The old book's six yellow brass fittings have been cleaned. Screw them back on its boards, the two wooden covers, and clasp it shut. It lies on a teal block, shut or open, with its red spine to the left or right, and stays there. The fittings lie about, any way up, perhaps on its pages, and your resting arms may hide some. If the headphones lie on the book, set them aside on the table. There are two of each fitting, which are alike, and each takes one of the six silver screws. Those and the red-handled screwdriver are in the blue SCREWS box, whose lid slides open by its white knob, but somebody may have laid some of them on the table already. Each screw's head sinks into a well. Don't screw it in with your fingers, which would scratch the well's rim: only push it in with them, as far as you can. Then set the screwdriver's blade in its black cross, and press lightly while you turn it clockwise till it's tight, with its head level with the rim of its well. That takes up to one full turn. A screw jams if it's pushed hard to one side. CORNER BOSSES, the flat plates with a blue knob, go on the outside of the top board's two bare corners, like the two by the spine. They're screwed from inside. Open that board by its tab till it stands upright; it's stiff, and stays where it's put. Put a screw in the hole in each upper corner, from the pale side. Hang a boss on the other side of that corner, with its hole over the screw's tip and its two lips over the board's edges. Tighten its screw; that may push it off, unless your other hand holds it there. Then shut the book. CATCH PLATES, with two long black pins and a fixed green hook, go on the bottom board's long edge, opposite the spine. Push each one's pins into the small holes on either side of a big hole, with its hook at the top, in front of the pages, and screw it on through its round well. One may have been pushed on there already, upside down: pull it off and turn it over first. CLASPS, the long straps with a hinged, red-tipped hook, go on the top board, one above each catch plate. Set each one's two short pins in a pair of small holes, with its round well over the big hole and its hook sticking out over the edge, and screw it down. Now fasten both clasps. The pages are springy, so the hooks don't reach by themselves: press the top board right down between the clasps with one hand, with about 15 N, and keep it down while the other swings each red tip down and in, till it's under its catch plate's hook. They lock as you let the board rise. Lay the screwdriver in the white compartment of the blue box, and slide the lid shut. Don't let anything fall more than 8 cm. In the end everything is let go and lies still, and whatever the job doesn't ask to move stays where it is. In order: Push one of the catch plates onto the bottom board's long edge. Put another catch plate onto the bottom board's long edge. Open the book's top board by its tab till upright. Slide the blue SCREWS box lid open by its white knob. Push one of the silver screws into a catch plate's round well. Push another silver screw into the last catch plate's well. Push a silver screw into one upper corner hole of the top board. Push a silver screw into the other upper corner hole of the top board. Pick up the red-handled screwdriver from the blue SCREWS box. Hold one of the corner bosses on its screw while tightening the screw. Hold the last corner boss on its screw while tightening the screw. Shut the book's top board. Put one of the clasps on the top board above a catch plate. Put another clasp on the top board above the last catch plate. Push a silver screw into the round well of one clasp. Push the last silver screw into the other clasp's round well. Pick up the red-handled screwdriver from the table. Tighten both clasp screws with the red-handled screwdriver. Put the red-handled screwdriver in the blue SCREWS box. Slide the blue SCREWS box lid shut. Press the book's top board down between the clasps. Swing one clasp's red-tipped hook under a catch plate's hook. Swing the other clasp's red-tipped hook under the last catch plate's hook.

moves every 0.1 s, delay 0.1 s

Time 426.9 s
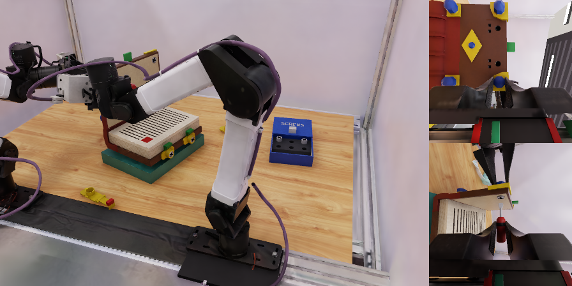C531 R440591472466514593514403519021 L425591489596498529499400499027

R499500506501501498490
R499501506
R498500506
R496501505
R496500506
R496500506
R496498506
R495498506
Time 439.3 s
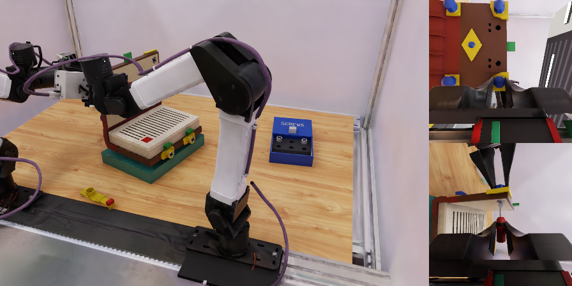C531 R438591475469516594515403521021 L425591489596498528499400499027

R494499501500497500490
R494499500500497500490
R497501498
R500503496499498500490
R502504494499499500490
R504505493
R507506491499500499490
R507503489500498500490
R507501487500496501490
R508500489
R508500491
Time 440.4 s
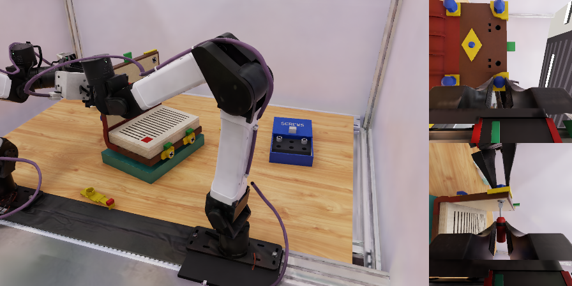C531 R438591474466516593515404522021 L425591489596498528499400499027

R507503493
R506506493
R507506493
R507506494
R507505495
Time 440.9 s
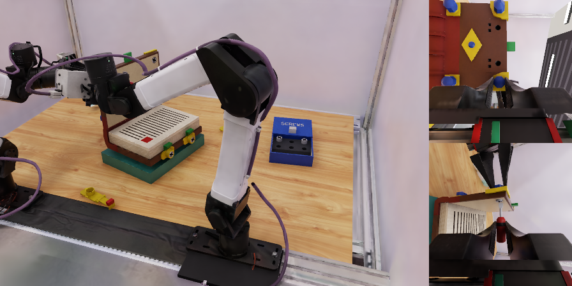C531 R439591474465515592516404522021 L425591489596498528499400499027

R505501497
R503500498
R502500499
hold
hold
